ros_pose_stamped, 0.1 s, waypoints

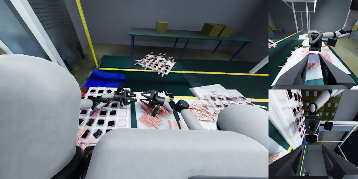R 409 -5 144, 22 98 -1, 0 1 100, 56. L 406 36 142, -2 -100 0, -100 2 1, 36. Base. Camera 60 56 567, 70 -2 -71, 1 -100 4
right_pose: {position: {x: 0.4090, y: -0.0050, z: 0.1445}, orientation: {x: 0.078, y: 0.705, z: 0.701, w: 0.078}}
right_gripper: {position: 0.0560}
left_pose: {position: {x: 0.4061, y: 0.0364, z: 0.1417}, orientation: {x: 0.497, y: -0.503, z: 0.494, w: 0.506}}
left_gripper: {position: 0.0357}
base: {forward: 0.0000, left: 0.0000, turn_left: 0.000}

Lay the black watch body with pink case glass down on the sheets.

right_pose: {position: {x: 0.4078, y: 0.0043, z: 0.1420}, orientation: {x: 0.079, y: 0.706, z: 0.699, w: 0.080}}
right_gripper: {position: 0.0569}
left_pose: {position: {x: 0.4059, y: 0.0366, z: 0.1414}, orientation: {x: 0.500, y: -0.502, z: 0.494, w: 0.504}}
left_gripper: {position: 0.0248}
base: {forward: -0.0002, left: 0.0001, turn_left: 0.000}
